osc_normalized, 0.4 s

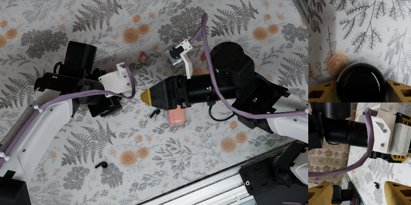R 263 -52 160, 29 91 -31, 20 -37 -91, 56. L 333 28 14, 3 -39 -92, -100 -6 -1, 49. Camera 133 -6 762, 18 -8 -98, -36 -93 1

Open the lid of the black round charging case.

[0.000, 0.000, 0.000, 0.000, 0.000, 0.000, -0.19, -0.069, 0.019, 0.285, -0.235, -0.078, -0.017, 0.08]
